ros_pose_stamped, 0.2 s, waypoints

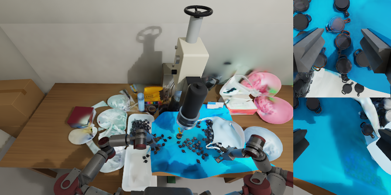R 321 -460 159, 30 3 -95, 61 -77 17, 82. L 389 -1 129, 14 -34 -93, -92 -38 0, 46. Camera -53 62 1222, 66 3 -75, 3 -100 -1
right_pose: {position: {x: 0.3205, y: -0.4601, z: 0.1592}, orientation: {x: 0.930, y: 0.334, z: 0.147, w: 0.037}}
right_gripper: {position: 0.0820}
left_pose: {position: {x: 0.3886, y: -0.0008, z: 0.1285}, orientation: {x: 0.816, y: -0.547, z: 0.158, w: 0.104}}
left_gripper: {position: 0.0460}

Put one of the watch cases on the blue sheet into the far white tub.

right_pose: {position: {x: 0.3205, y: -0.4600, z: 0.1591}, orientation: {x: 0.930, y: 0.334, z: 0.147, w: 0.037}}
left_pose: {position: {x: 0.3884, y: -0.0002, z: 0.1165}, orientation: {x: 0.816, y: -0.546, z: 0.159, w: 0.108}}
left_gripper: {position: 0.0463}
